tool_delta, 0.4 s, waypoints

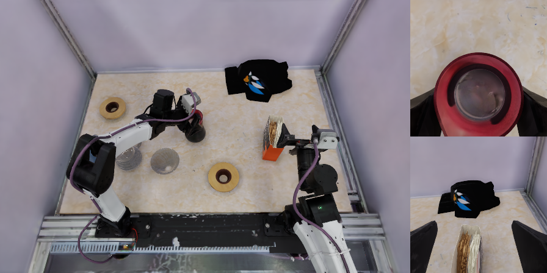R 265 670 401, 5 -19 98, 100 7 -3, 91. L -73 845 545, 73 52 44, 53 -3 -85, 71. Camera 955, -3 87 49, 100 4 0

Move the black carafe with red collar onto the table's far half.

R500500500500500500500 L538496543516503493458
